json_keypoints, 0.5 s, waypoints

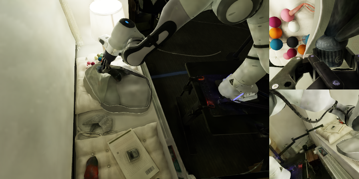R 801 -146 128, 50 -2 -87, -11 99 -8, 52. Camera 632 432 756, -3 -55 -84, -100 5 0
{"arm": {"points": [742.0, -143.8, 232.0, 805.5, -181.5, 130.8, 797.5, -110.6, 124.7]}}

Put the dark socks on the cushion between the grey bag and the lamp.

{"arm": {"points": [737.1, -145.2, 254.3, 798.3, -159.5, 151.4, 795.6, -135.7, 149.3]}}
